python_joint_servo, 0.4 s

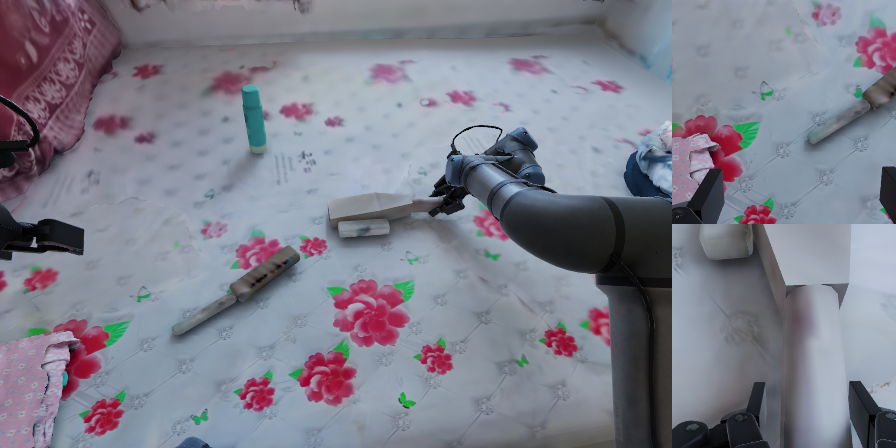R joints -97 -144 -62 -68 131 -96, 780 -367 29, 3 65 -76, 100 -6 -1, 50. L joints -44 -53 -110 -85 71 41, 368 368 413, 47 1 -88, 1 -100 0, 87. Camera -6 9 841, 67 -8 -74, -10 -99 2
right.servo_j([-1.695, -2.507, -1.090, -1.188, 2.278, -1.682])
right.gripper.move(0.050)
left.servo_j([-0.776, -0.924, -1.927, -1.492, 1.236, 0.707])
left.gripper.move(0.087)

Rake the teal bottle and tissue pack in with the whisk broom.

right.servo_j([-1.693, -2.453, -1.178, -1.189, 2.271, -1.749])
right.gripper.move(0.009)
